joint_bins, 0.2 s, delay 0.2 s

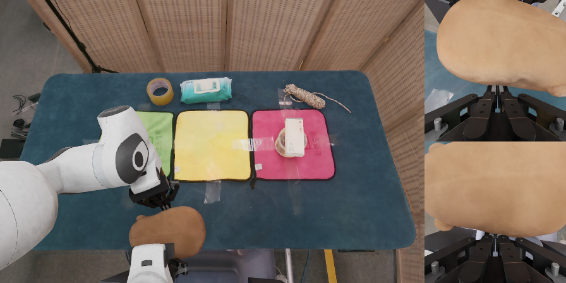R joints 28 -16 46 -165 -5 158 24, 153 94 122, 24 1 -97, 15 -99 3, 1. L joints -5 0 -6 -149 -24 119 115, 292 120 114, -50 -26 -82, -44 90 -1, 1. Camera 221 -30 829, 37 4 -93, 7 -100 -1

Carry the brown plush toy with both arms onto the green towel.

111 141 130 139 111 133 119 0 134 135 134 138 130 126 127 1
